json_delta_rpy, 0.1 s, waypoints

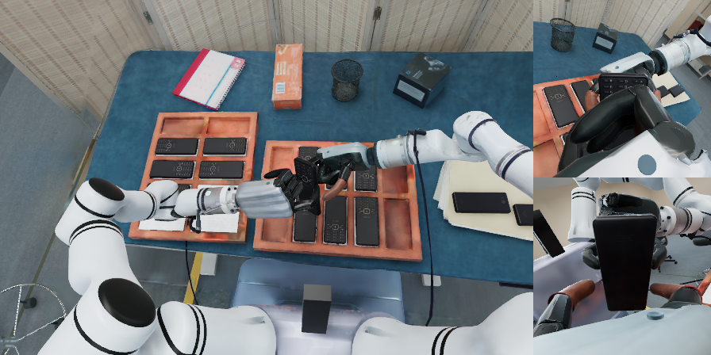R 298 9 215, -78 62 7, 54 72 -43, 65, tips -6 81 134, -13 139 147, -18 83 83, -33 84 73, -48 86 62. L 303 29 244, 56 -68 -47, -53 -73 42, 54, tips 11 86 127, 27 131 147, 33 80 94, 46 78 77, 62 74 66. Camera 3 2 889, 43 15 -89, 9 -99 -12

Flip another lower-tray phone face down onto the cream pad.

{"right": {"position": {"x": -2.9, "y": 2.4, "z": 1.0}, "rotation": {"roll": 0.0, "pitch": -0.4, "yaw": -0.1}, "grip": 0.31, "thumb": {"thumb_x": 0.0, "thumb_y": 5.2, "thumb_z": -4.4}, "index": {"index_x": -0.3, "index_y": -3.5, "index_z": 0.0}}, "left": {"position": {"x": 1.0, "y": -2.4, "z": 1.5}, "rotation": {"roll": -0.3, "pitch": 0.3, "yaw": 0.1}, "grip": 0.33, "thumb": {"thumb_x": 0.0, "thumb_y": -0.1, "thumb_z": 0.2}}}
